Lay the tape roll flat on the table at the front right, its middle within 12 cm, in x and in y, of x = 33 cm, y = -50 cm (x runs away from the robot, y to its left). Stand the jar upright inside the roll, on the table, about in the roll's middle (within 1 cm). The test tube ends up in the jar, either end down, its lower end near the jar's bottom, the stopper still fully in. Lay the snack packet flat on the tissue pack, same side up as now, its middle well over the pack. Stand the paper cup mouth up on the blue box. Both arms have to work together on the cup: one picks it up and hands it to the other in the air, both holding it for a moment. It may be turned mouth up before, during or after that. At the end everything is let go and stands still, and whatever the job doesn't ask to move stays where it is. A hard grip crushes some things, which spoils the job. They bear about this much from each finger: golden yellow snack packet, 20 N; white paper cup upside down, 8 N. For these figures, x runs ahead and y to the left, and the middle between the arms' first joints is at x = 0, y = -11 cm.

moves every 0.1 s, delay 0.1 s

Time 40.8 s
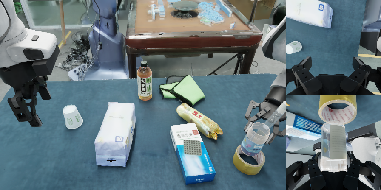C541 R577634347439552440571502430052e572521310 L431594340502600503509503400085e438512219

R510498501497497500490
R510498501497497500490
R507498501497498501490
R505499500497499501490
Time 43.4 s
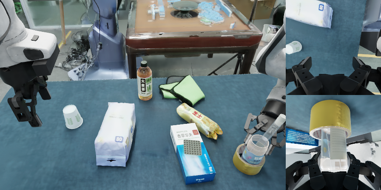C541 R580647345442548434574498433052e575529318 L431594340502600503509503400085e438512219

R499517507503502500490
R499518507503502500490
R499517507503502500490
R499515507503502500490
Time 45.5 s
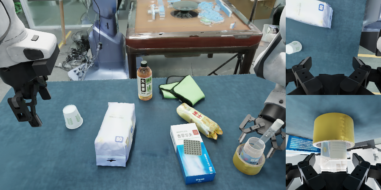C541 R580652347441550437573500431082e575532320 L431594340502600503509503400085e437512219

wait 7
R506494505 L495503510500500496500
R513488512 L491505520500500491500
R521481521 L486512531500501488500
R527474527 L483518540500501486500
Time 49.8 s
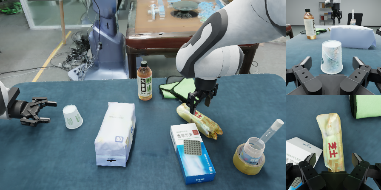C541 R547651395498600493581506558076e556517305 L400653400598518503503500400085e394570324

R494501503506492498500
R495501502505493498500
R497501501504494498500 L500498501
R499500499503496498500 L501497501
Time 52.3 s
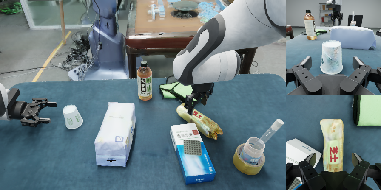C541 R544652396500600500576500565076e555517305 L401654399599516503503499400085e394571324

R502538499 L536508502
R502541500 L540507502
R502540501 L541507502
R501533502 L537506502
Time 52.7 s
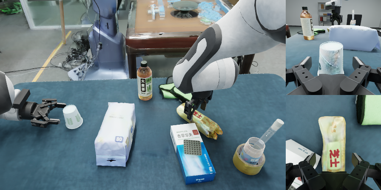C541 R545659395500600500576500565076e554519309 L411656400599517501501498400085e398568326

R501526503 L534505502502497500500
R501517504 L525503502502497500500
R501510505 L518502502502497500500
R501507505500500500472 L509501503502497500500
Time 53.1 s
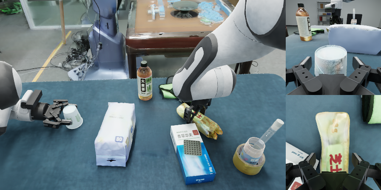C541 R545666395500600500576500565076e554522312 L422658400599517500501498400085e403564327

R501506505500500500472 L503500504502497500500
R501506505500500501476 L500500504502497500500
R501506505500500501485 L499500505503498500500
R501506504500500501495 L499501505503498500500
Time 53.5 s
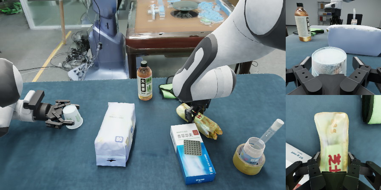C541 R545666395501600500576499565051e554522312 L424658399598517501501497400085e404563327

R500506504 L499501506503498500500
R500506503 L499501505
R499505502 L500500503
R499504501
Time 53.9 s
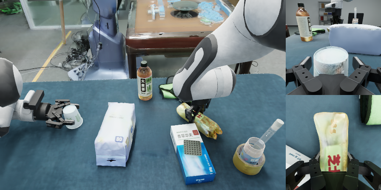C541 R545666396500600500576500565048e554523313 L423658400598518502502500400085e404563327

R499503500
R499502499
hold
R499491499
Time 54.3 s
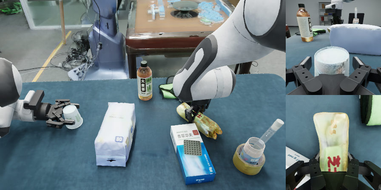C541 R545667396500600500576500565048e555524314 L423658400598517503503500400085e404563327

R499481499
R500473499
R500466498
R500463496
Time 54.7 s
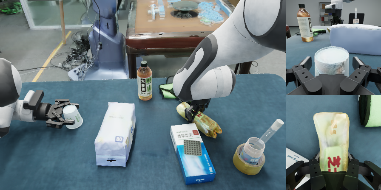C541 R545666397500600501576499565048e555523314 L423658401598517503503500400085e403563327

R499462493
R499466491
R499469490
R500472489
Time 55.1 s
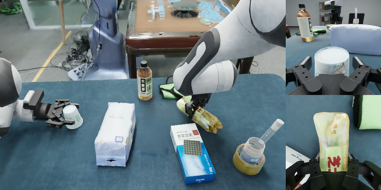C541 R545661399500600502576499565048e555521311 L423658401598517503503500400085e403563327

R500473488497500499500
R500473488497500499500
R500472488
R500474489
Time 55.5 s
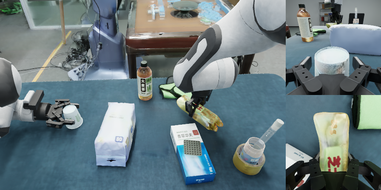C541 R545658399500600502576499565048e555520310 L423658401598517503503500400085e403563327

R500477489
R500480489
R500482488
R500482488
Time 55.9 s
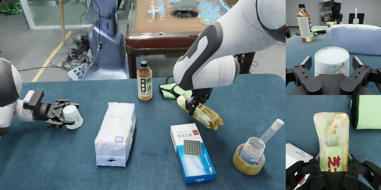C541 R545657399500600502576499565048e555519308 L423658401598517503503500400085e403563327

R500483490
R500486492
R500492493
R500498495
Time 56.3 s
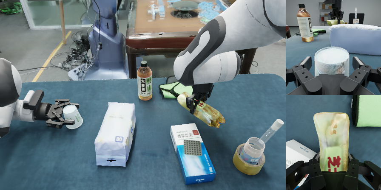C541 R545652397500600500576500565048e556517306 L423658401598517503503500400085e403563327

R499503497
R499504499
R499503502
R499502503
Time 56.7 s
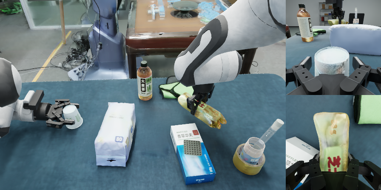C541 R545652395500600499576500565048e556516304 L423658401598517503503500400085e403563327

R499502504
R500502504
R500502504
R501502504
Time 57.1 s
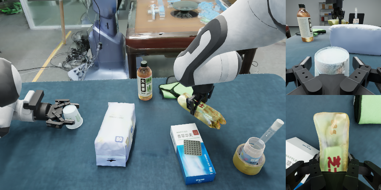C541 R545652395500600499576500565048e556516304 L423658401598517503503500400085e403563327

R501502504
R493495503501503500500 L500500500499500500472
R485487502501506500500 L500500500499500500472
R474480500501508500500 L500500500499500500476
R466473497500509500500 L500500500499500500485
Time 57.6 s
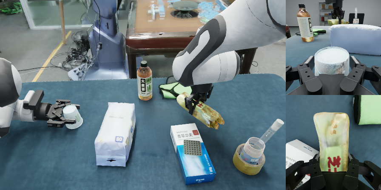C541 R543651396500600500578500562048e555516304 L423658401598517503503500400068e403563327

R461471493500510500500 L500500500499500500494
R460471489499510500500
R459474487498512500500
R460477486497514500500
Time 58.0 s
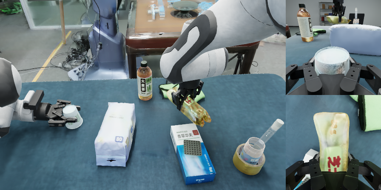C541 R531645395500600502584499554048e552514300 L423658401598517503503500400058e403563327

R460480487497515500500 L500491500
R459481488498515500500 L500481500
R459483488498514500500 L500469500
R459484488498514500500 L500460499
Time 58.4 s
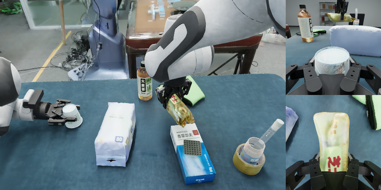C541 R517641392499600502591500540048e549513297 L423656401598517503504499400058e404561326

R459485488497513499500 L501460497
R459485489497513499500 L501464496
R458485489497513499500 L501477494
R458486490498513499500 L501488493
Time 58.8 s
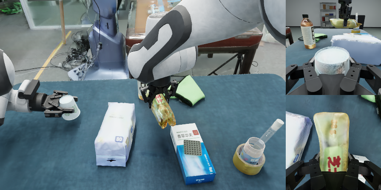C541 R504637389499600502596500527048e546513296 L423645402598518504504500400058e404554324

R458487491498513499500 L501496493
R458489491498513499500 L501500494
R458491492497514499500 L501501495
R457492493497514499500 L500500496
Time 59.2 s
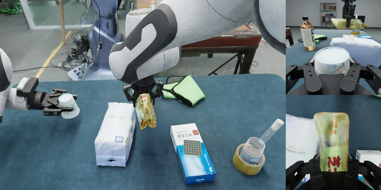C541 R490634386499600502599500514048e543513295 L423643401598518504504499400058e405552323

R457495494497516499500 L500499497
R456497495497517499500
R457502495497514499500
R461505496497510499500
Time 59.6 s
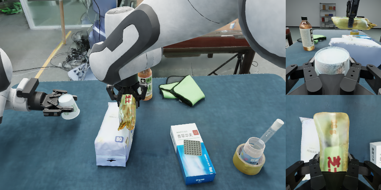C541 R477632383499600502600501498048e539514295 L423643400598517503503499400058e405552323

R470507497497506499500
R482513499497503499500
R492516501497501499500
R497517502
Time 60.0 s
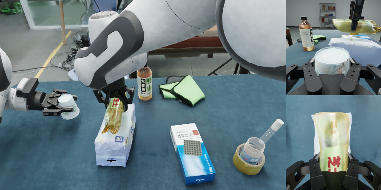C541 R468634381499600502600501491048e535517297 L423643400598517503503499400058e405552323

R498516503
R497513503
R497509504
R497508504
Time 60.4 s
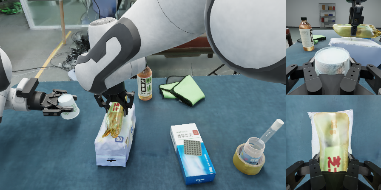C541 R468638380500600499600500491048e534518299 L423643400598517503503499400058e405552323

R497508504
R497510504
R497509504
R497507504
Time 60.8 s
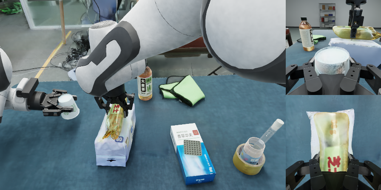C541 R468641380500600499600500491048e533519300 L423643400598517503503499400058e405552323

R497504504
R497502504
R497501504
R497501504
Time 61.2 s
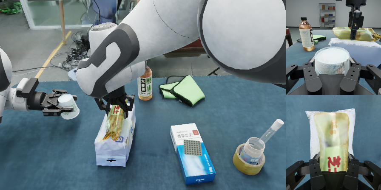C541 R468642380500600499600500491048e533520301 L423643400598517503503499400058e405552323

R498501503
R499502502
hold
hold
